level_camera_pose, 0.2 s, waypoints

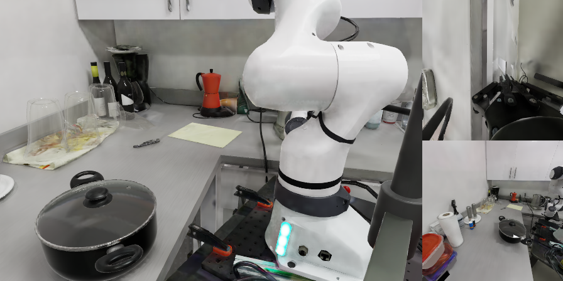R 370 559 897, 40 83 39, -20 50 -84, 9. Camera 491, 0 38 92, 100 0 0
R592640474540583539480550416009

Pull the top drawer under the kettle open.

R590641465538587530478540411000
